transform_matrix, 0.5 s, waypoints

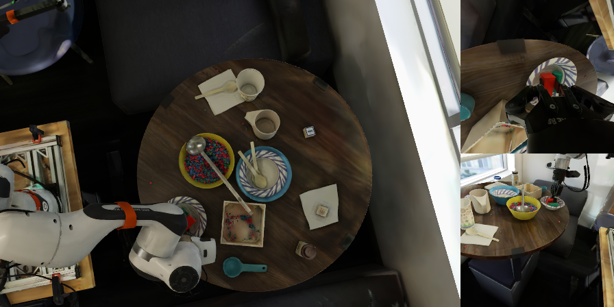R 486 -152 36, -5 32 -94, -54 79 30, 33. Camera 644 -132 1347, 2 14 -99, 98 -19 0
matrix: -0.843 -0.536 -0.051 0.486 -0.522 0.789 0.324 -0.152 -0.134 0.299 -0.945 0.036; gripper: 0.033

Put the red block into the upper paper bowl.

matrix: -0.845 -0.533 -0.051 0.485 -0.518 0.790 0.327 -0.153 -0.134 0.303 -0.944 0.036; gripper: 0.020
